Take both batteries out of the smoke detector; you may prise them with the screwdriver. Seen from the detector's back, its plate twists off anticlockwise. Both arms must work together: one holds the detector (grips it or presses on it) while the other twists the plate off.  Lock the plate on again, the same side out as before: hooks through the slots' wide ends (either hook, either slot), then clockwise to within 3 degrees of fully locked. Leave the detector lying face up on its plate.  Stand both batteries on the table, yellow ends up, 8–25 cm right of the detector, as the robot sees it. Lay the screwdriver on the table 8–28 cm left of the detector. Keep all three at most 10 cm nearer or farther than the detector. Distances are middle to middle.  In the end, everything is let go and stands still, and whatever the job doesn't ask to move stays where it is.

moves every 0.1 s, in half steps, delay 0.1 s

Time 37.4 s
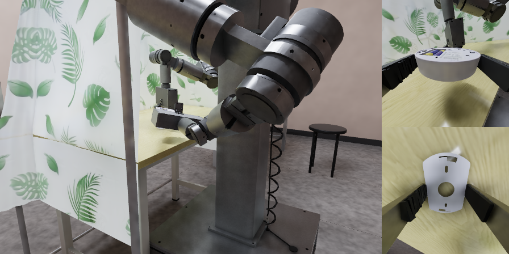C514 R472568531500600500457500590058e527517583 L481542479468500595592522531093e528508337

hold
R500502500500498500514
R500502500500498500508
hold
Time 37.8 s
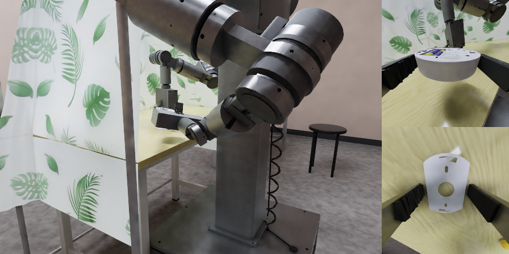C514 R472568531500600500456500590067e527517583 L481542479468500595592522531093e528508337

hold
hold
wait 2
R500494500
R500488500
